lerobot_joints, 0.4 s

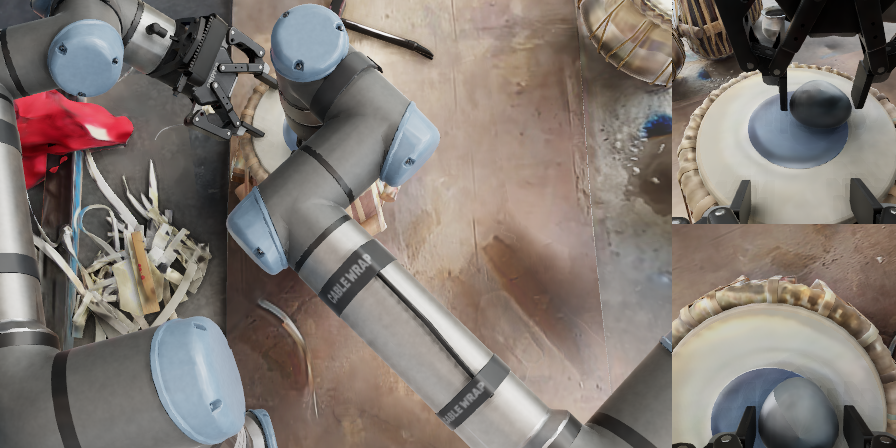R joints -35 -109 -72 -89 88 154, 482 128 310, 4 -1 -100, -98 17 -4, 62. L joints -64 -99 -88 -117 49 140, 519 206 300, -10 -78 -62, -98 17 -6, 70. Camera 95 38 1368, 26 5 -97, 17 -98 0
{"right_j1.pos": -35.2, "right_j2.pos": -108.6, "right_j3.pos": -71.6, "right_j4.pos": -88.7, "right_j5.pos": 87.7, "right_j6.pos": 154.4, "right_grip.pos": 71, "left_j1.pos": -64.5, "left_j2.pos": -99.3, "left_j3.pos": -88.3, "left_j4.pos": -116.6, "left_j5.pos": 48.7, "left_j6.pos": 140.0, "left_grip.pos": 80}

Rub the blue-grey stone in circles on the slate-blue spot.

{"right_j1.pos": -34.6, "right_j2.pos": -109.8, "right_j3.pos": -70.1, "right_j4.pos": -89.1, "right_j5.pos": 87.7, "right_j6.pos": 155.0, "right_grip.pos": 62, "left_j1.pos": -64.5, "left_j2.pos": -99.3, "left_j3.pos": -88.3, "left_j4.pos": -116.6, "left_j5.pos": 48.7, "left_j6.pos": 140.0, "left_grip.pos": 80}
